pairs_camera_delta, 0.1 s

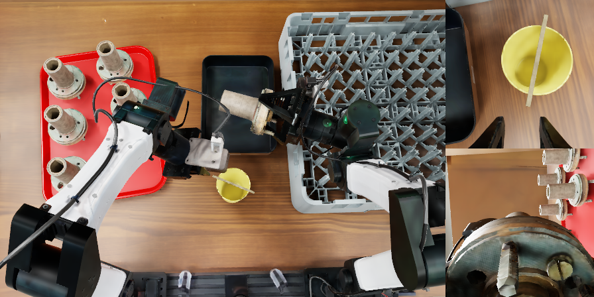R 81 -78 754, -94 -31 11, 0 33 94, 93. L -37 38 802, 53 36 76, -19 93 -31, 28. Camera 909, 0 -30 -95

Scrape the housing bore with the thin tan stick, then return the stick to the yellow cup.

R: position x=+0 y=+0 z=+0 grip=-41 | L: position x=+5 y=-5 z=-3 rotation rx=+6.6 ry=-0.9 rz=+7.7 grip=-1
